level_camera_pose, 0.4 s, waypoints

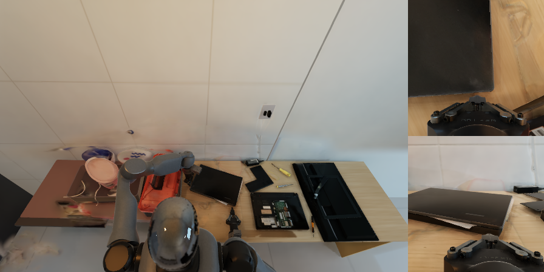R 224 1253 481, 6 30 95, 100 1 -6, 0. L -67 1244 637, 2 100 -7, -40 -6 -91, 0. Camera 1269, 2 74 67, 100 -3 0
R556813370506530595600501494000 L483811409502600493460494409000

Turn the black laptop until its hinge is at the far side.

R556813370507529595600501492000 L483811409503600493460495409000
